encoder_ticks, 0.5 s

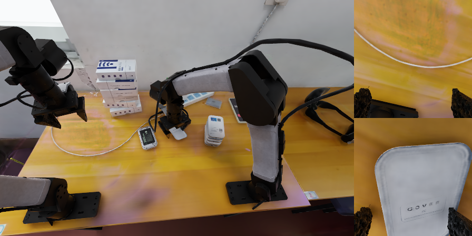R joints 45 120 85 -59 -1 18, 256 -47 15, -7 -5 -100, 45 -89 1, 73. L joints -5 79 70 -81 1 -23, 218 294 161, 0 -1 -100, 30 -95 1, 76. Camera -90 2 553, 62 -10 -78, -8 -99 6
2562,3411,3011,1377,2038,2250,73,1996,2942,2844,1125,2054,1791,76

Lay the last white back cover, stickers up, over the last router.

2557,3367,3007,1375,2048,2241,74,1996,2942,2844,1125,2054,1791,76
